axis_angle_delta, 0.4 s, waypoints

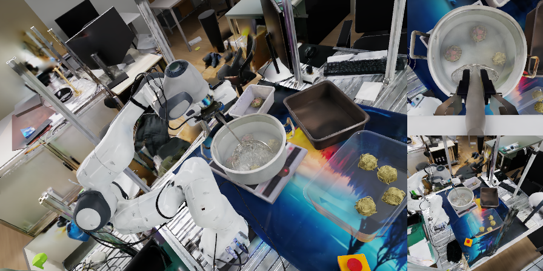R 255 146 377, 28 15 -95, 87 -45 19, 12. Camera -93 -518 1006, 26 70 -66, 69 -62 -38

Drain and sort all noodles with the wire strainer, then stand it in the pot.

position: 4.1 5.3 -0.7; rotation: -0.80 0.60 0.01 13.2; gripper: 0.0
